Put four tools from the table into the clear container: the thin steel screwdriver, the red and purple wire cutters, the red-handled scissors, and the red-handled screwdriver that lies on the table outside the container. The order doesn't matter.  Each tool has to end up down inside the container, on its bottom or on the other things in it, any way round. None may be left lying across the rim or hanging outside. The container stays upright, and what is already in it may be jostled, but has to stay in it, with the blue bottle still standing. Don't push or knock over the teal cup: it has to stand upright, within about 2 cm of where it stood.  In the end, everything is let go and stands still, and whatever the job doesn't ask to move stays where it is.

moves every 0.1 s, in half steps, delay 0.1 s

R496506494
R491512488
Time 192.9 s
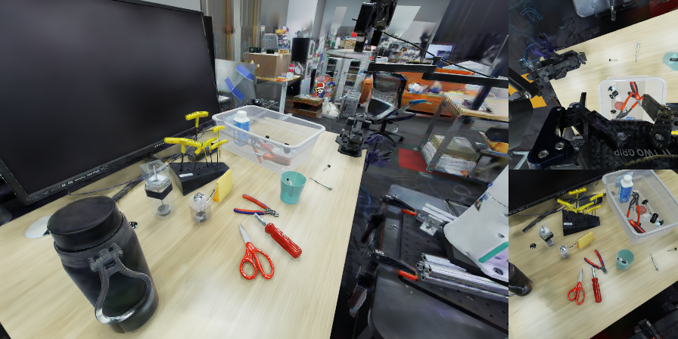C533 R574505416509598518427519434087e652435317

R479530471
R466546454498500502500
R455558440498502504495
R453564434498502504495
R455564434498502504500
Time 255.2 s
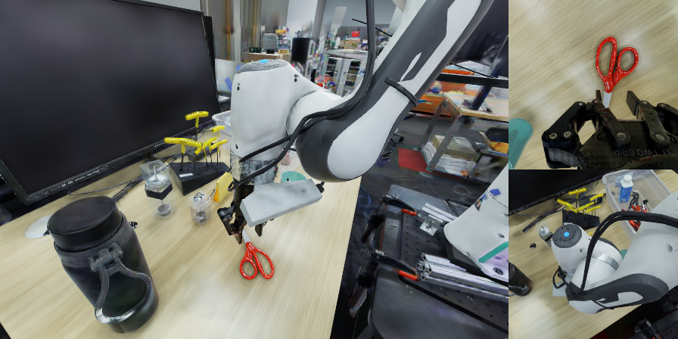C533 R498596327500600500412500453046e586453335

R504540500
R500540498
R498536498
R498532498
R496526498
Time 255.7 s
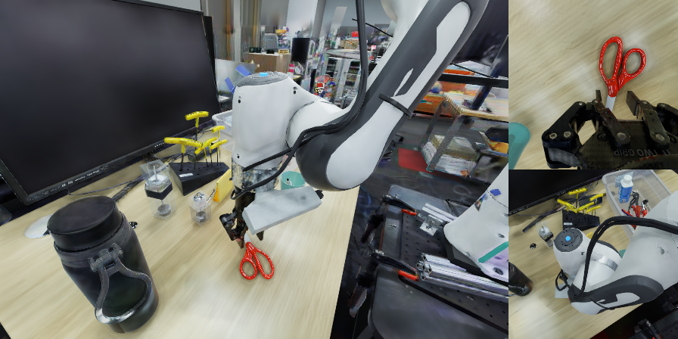C533 R500600327501600500412501452046e584455335

R494522498
R494518498
R494516500
R494514500
R494512500
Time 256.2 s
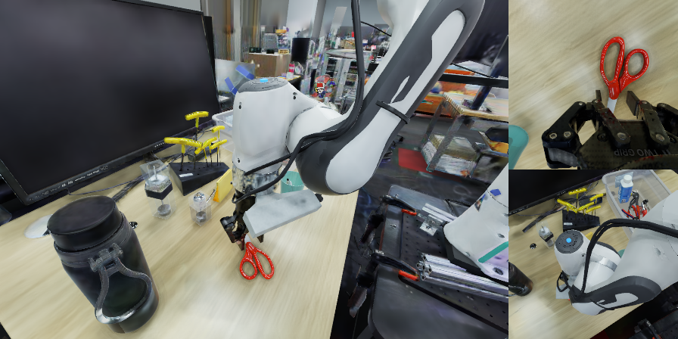C533 R500602327501600500412501452046e583455335

R494512498
R494512498
R494512496500500500460
R496510496500500500460
R496506496500500500460
R496502498500500500468
R496492500500500500475
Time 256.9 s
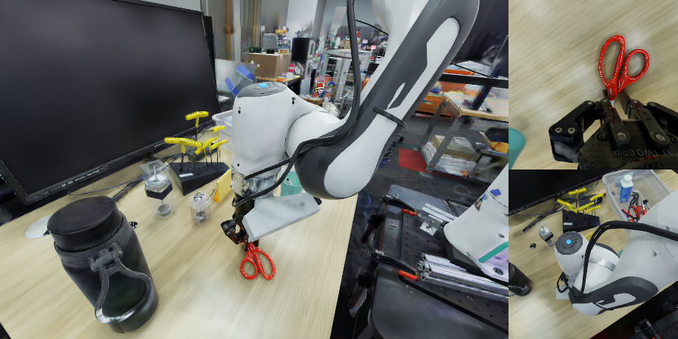C533 R499604327501600500412501452024e582456335

R496484502500500500475
R498458504500500500475
R500436506
R509400518
R517372531
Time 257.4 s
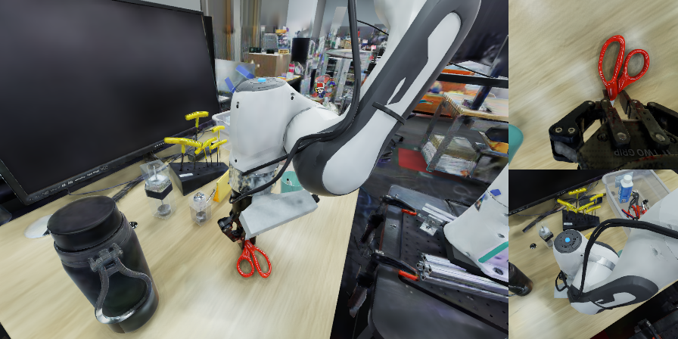C533 R497601327499600501412499452024e584455335

R528360547
R537362556
R540402540496498494490
R543440520496498494490
R540474500496498494490
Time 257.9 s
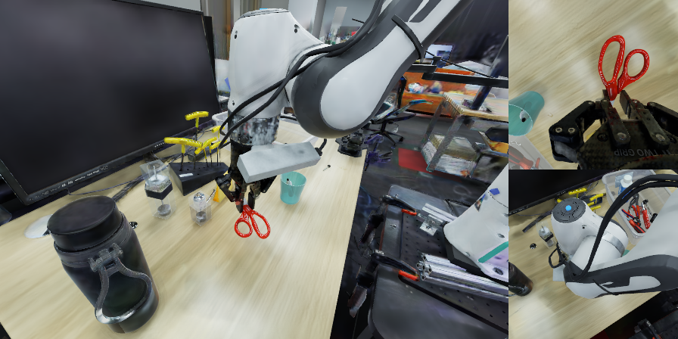C533 R496581336498600502412499453024e594447335

R538490490496496494490
R534492488496496494490
R530490491496498494490
R524486495496498496490
R518486501
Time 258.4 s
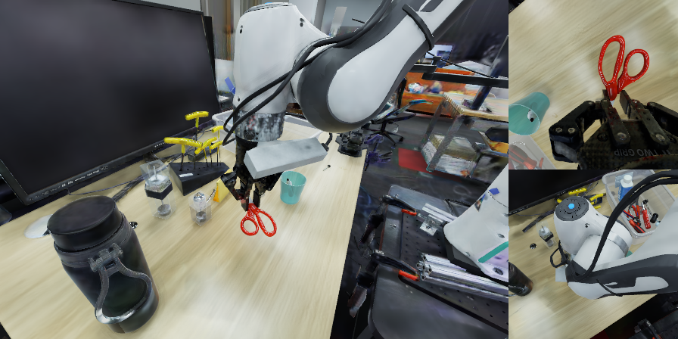C533 R499580335500600501412500453024e596446335

R510488504
R506494502
hold
R498504498
R496504498
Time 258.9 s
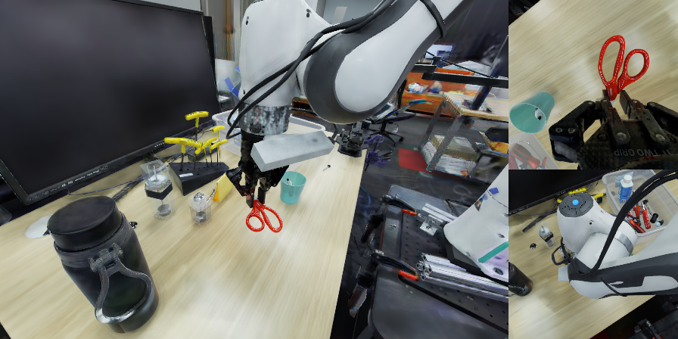C533 R501578336500600500412500452024e599444335

R496504500
R494504500
R494504500
R494504500
R494504500
R494504500
R494498508
R495492516
R498476540
R499460562
R502436592
R507418612
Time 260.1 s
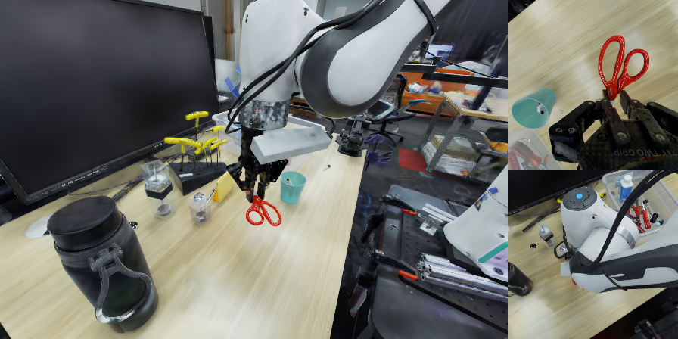C533 R501577339500600500412500452024e599444336

R509416612
R511424604
R512434592
R509456560
R509464560
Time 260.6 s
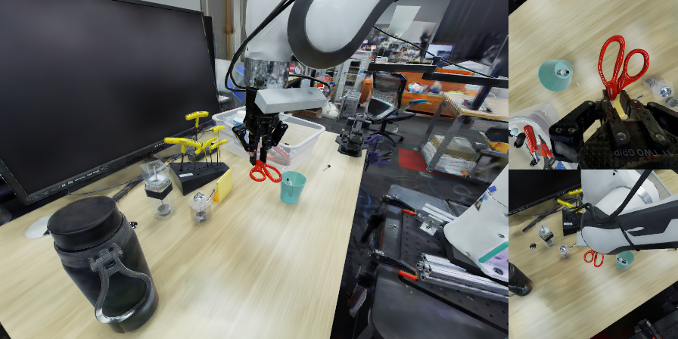C533 R502564360500600500412500453024e605441339

R507468568
R508466582
R505472568
R505476572
R505482576
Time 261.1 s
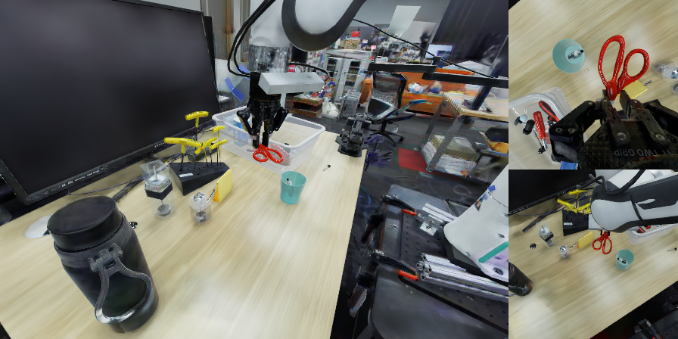C533 R503560372500600500412500453024e606441341

R504484586
R501488568
R499496574
R498502578
R498504590
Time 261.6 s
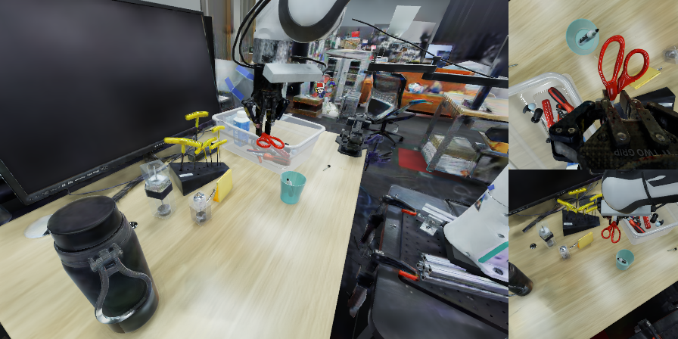C533 R505558386499600501412500452024e607441344

R495504572
R495504576
R494504580
R496504592
R495504574
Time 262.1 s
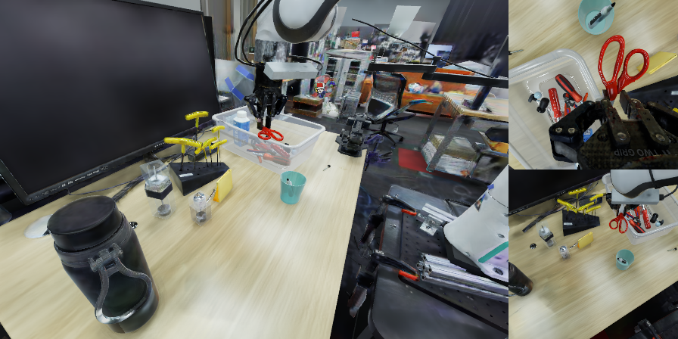C533 R506558400499600501412500452024e604444349

R496504578
R494504582
R494504592
R495504574
R496506578
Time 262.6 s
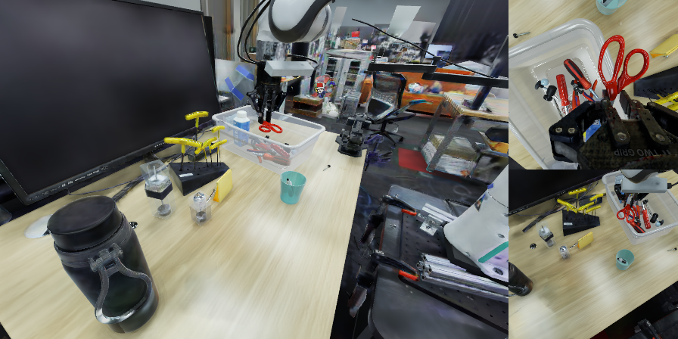C533 R508559415499600501412500452024e601447354

R496506582
R494506594
R493504576
R494512580
R494520582
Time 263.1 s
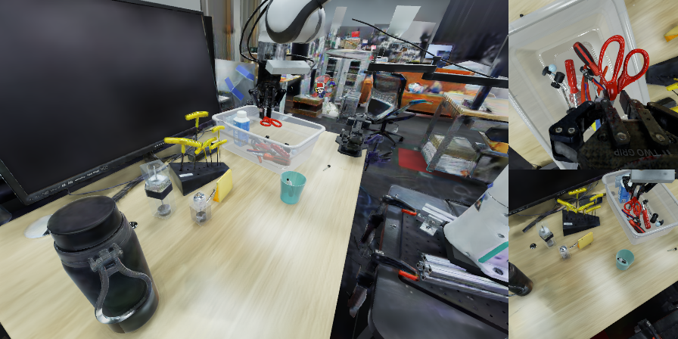C533 R509559427499600500412500453024e599450359

R494526592
R493522574
R493540566
R493556560
R493570558
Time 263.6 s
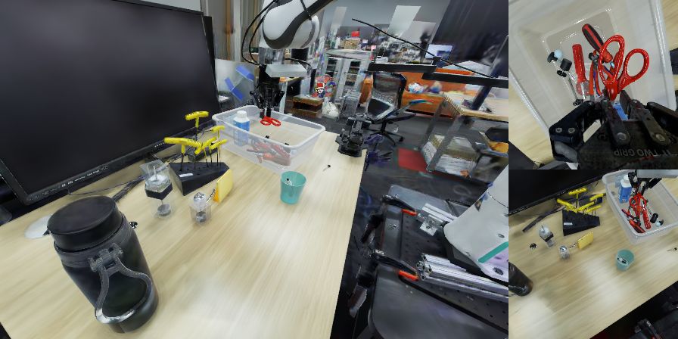C533 R510564441500600500412500453024e595457367

R490586548
R488592539
R483590529
R483568523
R483556521
